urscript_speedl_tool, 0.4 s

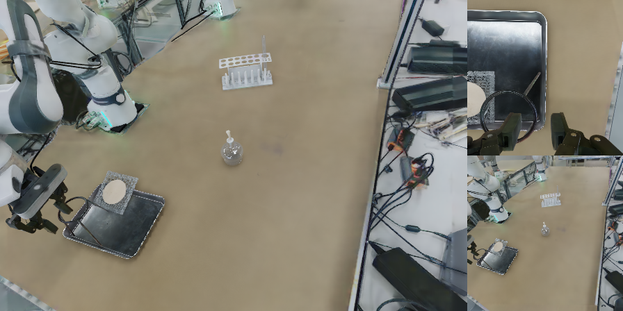R -514 593 338, 0 100 0, -29 0 -96, 36. Camera 737, -8 75 65, 99 11 0

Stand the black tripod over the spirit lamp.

speedl(in_tool([0.001, -0.001, 0.024, 0.00, 0.00, 0.00]), a=5)
rq_move(110)
